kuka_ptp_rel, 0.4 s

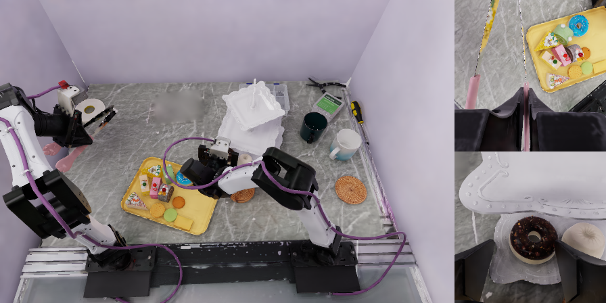R joints 61 123 67 6 70 48, 341 -2 50, 93 -27 -26, -28 -96 0, 80. L joints 33 89 94 -86 43 63, 279 376 257, 47 -52 -72, -60 -78 17, 5. Camera -192 7 941, 52 -3 -85, -3 -100 2

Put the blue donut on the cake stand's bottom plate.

R: PTP_REL {A1 4.23, A2 -4.77, A3 4.18, A4 -16.13, A5 2.27, A6 9.21}
R: GRIP(81.1)
L: GRIP(0.0)
